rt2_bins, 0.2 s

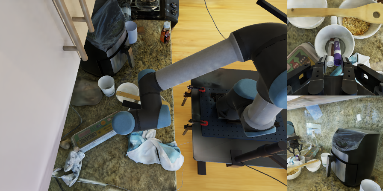R 520 152 113, -4 -37 -93, -98 21 -4, 28. Camera 452 443 949, 3 -45 -89, -100 -7 0

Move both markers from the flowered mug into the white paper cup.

0 128 129 130 128 128 128 255
